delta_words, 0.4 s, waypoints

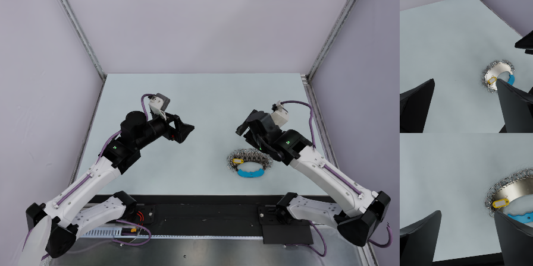R 169 727 437, -3 65 76, 79 47 -38, 72. L -71 666 452, 69 18 70, 72 -25 -64, 85. Camera 952, -1 85 52, 100 1 0

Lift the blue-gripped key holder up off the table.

R right 16 down 50 near 31 tipnear 19 cw 20 tipleft 8 close 9 L right 0
